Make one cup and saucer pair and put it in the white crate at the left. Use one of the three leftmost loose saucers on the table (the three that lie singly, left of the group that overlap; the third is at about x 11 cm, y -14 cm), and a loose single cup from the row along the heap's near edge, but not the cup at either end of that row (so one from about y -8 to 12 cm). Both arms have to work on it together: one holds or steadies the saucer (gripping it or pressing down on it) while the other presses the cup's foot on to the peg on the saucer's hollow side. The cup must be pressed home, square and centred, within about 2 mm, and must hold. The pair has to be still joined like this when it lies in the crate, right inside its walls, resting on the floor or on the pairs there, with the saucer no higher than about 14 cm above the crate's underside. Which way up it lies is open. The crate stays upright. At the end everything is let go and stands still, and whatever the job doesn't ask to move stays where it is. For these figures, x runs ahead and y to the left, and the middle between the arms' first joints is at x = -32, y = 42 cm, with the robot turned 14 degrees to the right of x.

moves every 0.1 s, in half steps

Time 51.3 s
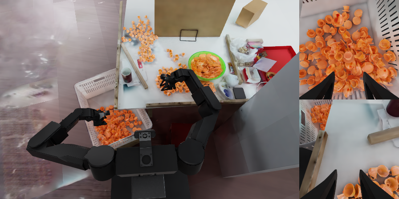C562 R513755408430570487484502599036e588724358 L415788359542591508520499402045e354712302

hold
hold
hold
hold
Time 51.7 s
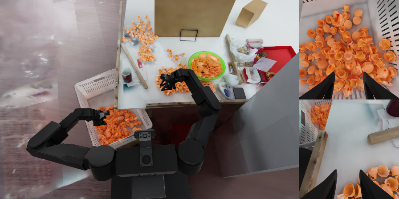C562 R513755408430570487484502599036e588724358 L415788359541591508520499402045e353712302

hold
hold
hold
hold
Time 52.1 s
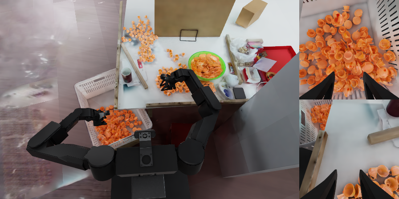C562 R513755408430570487484502599036e588724358 L415788359542591508520499402045e353712302

hold
hold
hold
hold
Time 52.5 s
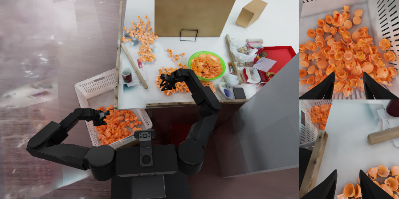C562 R513755408430570487484502599036e588724358 L415788359542591508520499402045e353712302

done
